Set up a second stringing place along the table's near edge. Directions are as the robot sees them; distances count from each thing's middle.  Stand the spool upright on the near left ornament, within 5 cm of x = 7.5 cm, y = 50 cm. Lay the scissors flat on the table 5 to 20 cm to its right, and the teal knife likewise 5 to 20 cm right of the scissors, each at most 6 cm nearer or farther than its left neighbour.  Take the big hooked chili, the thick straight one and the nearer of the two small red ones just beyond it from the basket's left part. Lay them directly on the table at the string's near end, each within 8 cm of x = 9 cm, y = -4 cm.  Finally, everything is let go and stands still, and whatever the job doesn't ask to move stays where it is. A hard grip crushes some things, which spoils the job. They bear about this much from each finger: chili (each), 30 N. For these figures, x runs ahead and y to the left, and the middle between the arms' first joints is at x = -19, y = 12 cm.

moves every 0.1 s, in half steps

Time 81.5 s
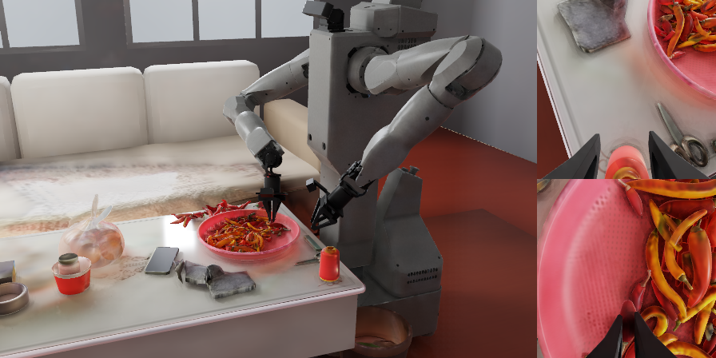C520 R500702693498592460402506519009e470636817 L532679632437577506508499600038e630555598

R493498572497506501500
R497502573500506500500
R500504577e532500582
R498502574498506499500e537502584
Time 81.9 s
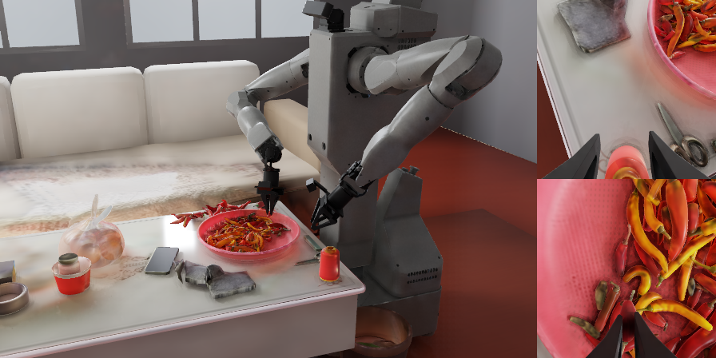C520 R499702705495591460403505522009e472634830 L532679632437577506508499600038e630555598

R503504578498506499500
R507508579
R499500572500504500500
R493498570500506500500e542488577
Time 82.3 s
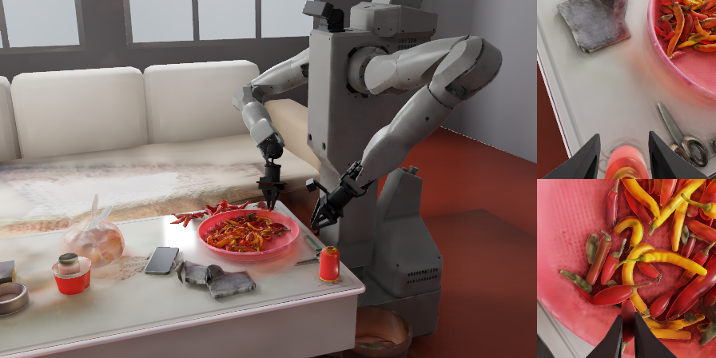C520 R499702721494591460403505525009e479630846 L532679632437577506508499600038e630555598

R495500571500506500500e548488579
R505508579501506496500
R514510584504506495500
R501502577
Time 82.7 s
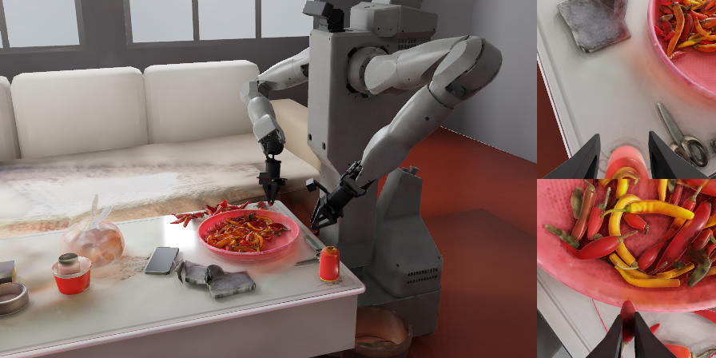C520 R500703734495592461404506528009e486627859 L532679632437577506508499600038e630555598

R495502571500504500500e548470571
R495506573501506498500e554472569
R503518578503506497500
R515526582504506495500
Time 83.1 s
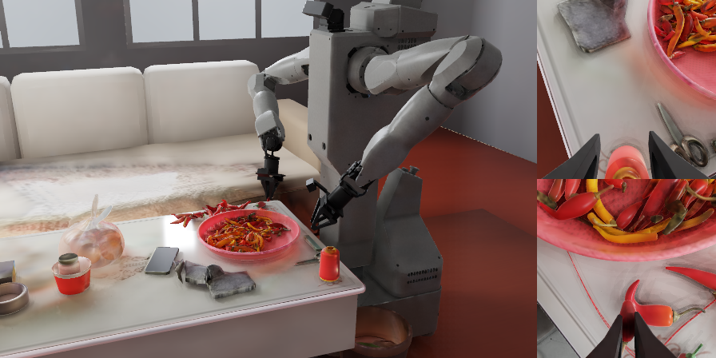C520 R498704747493592462405505530009e494621871 L532679632437577506508499600038e630555598

R503530567
R495532554500504500500
R496524533e532498524
R498530523e527512512
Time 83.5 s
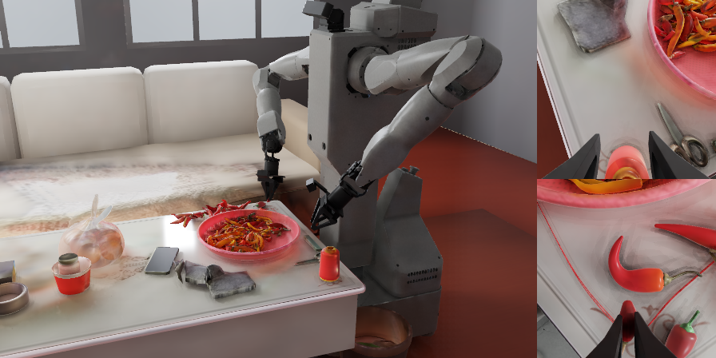C520 R498709758492592463406505533009e500616878 L532679632437577506508499600038e630555598

R506534513501502498500
R516540514
R509532510
R501516498
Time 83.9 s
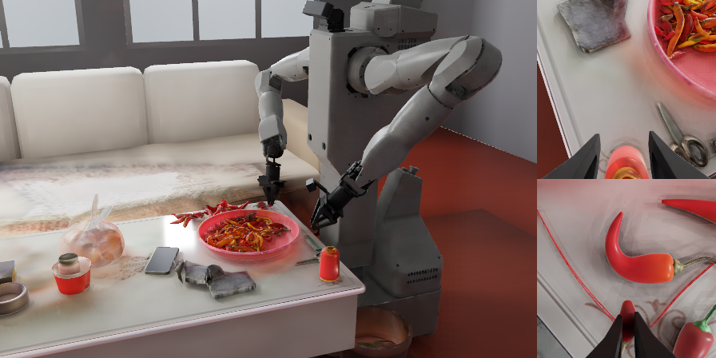C520 R500716761493593464406506534009e502618878 L532679632437577506508499600038e630555598

R497510497
R500512496
R500514496e511514500
R500516496e511516498
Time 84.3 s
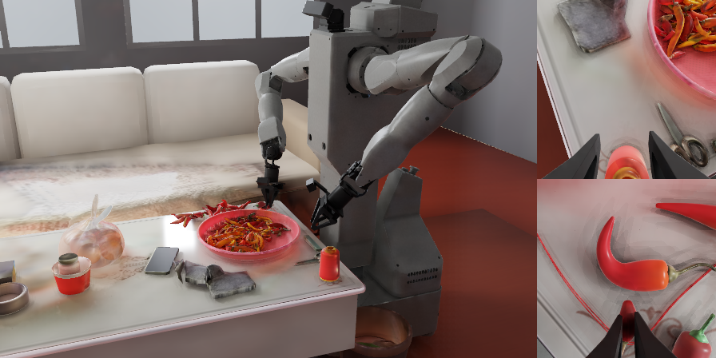C520 R498717760491592463406505534009e503620878 L532679632437577506508499600038e630555598

R508520501
R512518502
R501506498
R500500496
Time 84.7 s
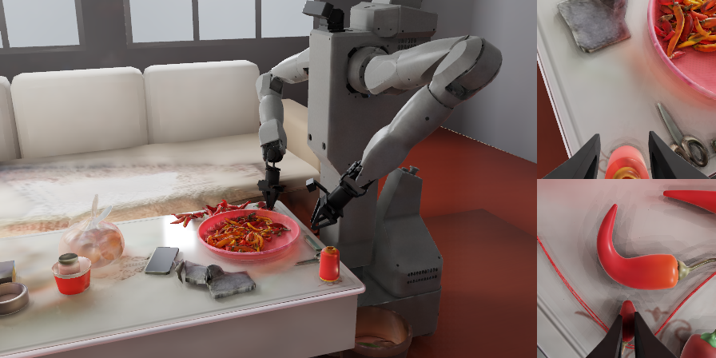C520 R499720761493593464406506534009e504621877 L532679632437577506508499600038e630555598

R500498496
hold
hold
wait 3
R500500500500502500516
